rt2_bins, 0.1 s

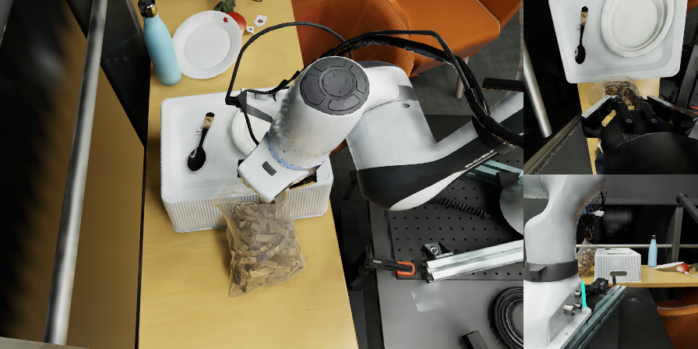R 579 54 233, 21 -11 -97, -98 -9 -20, 25. Camera 568 359 879, 3 -45 -89, -100 -6 -1

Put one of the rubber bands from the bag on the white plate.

0 127 129 125 127 127 128 183
